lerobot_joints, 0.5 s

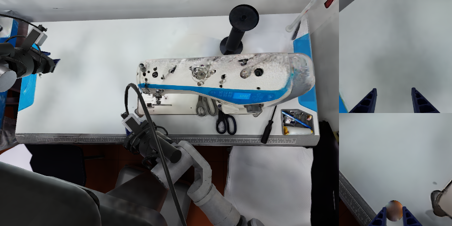R joints -9 -32 47 -125 -34 51 -92, 231 69 81, 26 76 -60, 86 -46 -22, 19. L joints -1 55 4 -111 43 68 92, 403 417 109, 54 4 -84, -28 -93 -22, 40. Camera 208 -150 843, 13 12 -98, 26 -96 -8
{"right_j1.pos": -9.3, "right_j2.pos": -32.2, "right_j3.pos": 47.5, "right_j4.pos": -125.4, "right_j5.pos": -34.0, "right_j6.pos": 50.8, "right_j7.pos": -92.1, "right_grip.pos": 19, "left_j1.pos": -1.2, "left_j2.pos": 55.1, "left_j3.pos": 3.8, "left_j4.pos": -111.3, "left_j5.pos": 42.6, "left_j6.pos": 68.2, "left_j7.pos": 91.7, "left_grip.pos": 39}

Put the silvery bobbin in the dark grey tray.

{"right_j1.pos": 4.1, "right_j2.pos": -41.9, "right_j3.pos": 33.3, "right_j4.pos": -135.2, "right_j5.pos": -48.8, "right_j6.pos": 44.4, "right_j7.pos": -104.7, "right_grip.pos": 0, "left_j1.pos": -1.2, "left_j2.pos": 55.1, "left_j3.pos": 3.8, "left_j4.pos": -111.3, "left_j5.pos": 42.6, "left_j6.pos": 68.2, "left_j7.pos": 91.7, "left_grip.pos": 39}
